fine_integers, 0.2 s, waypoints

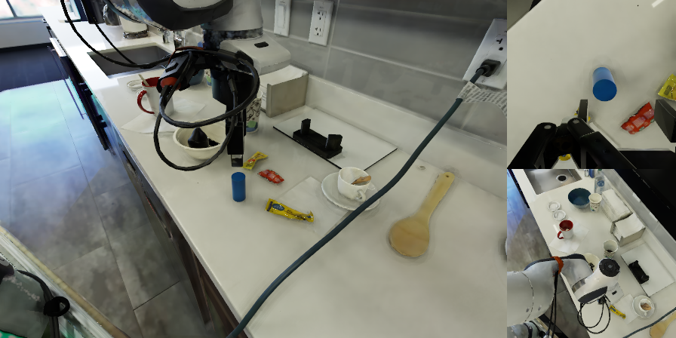R 400 -172 111, -2 -1 -100, 85 52 -2, 63. Camera 80 -399 393, 66 40 -64, 51 -86 0
39962,-17194,11096,-15325,-27232,249,6299

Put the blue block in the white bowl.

39197,-18335,10879,-15474,-27299,32,6289
